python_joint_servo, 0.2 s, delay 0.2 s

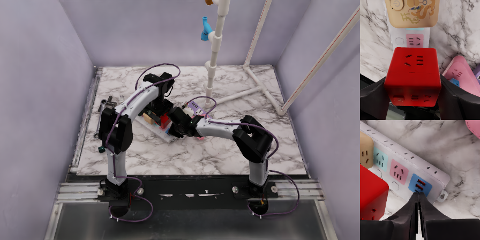R joints 53 111 71 -14 10 70, 282 80 46, 48 36 -80, -22 -83 -51, 0. L joints -29 114 101 -78 -6 -81, 319 115 119, 4 11 -99, 80 -61 -3, 60. Camera -168 40 952, 50 -1 -87, -1 -100 0
right.servo_j([0.926, 1.937, 1.243, -0.246, 0.178, 1.221])
right.gripper.move(0.000)
left.servo_j([-0.498, 1.983, 1.765, -1.366, -0.101, -1.417])
left.gripper.move(0.060)

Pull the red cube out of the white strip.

right.servo_j([0.926, 1.957, 1.217, -0.287, 0.183, 1.214])
left.servo_j([-0.538, 1.917, 1.819, -1.424, -0.189, -1.452])
left.gripper.move(0.019)
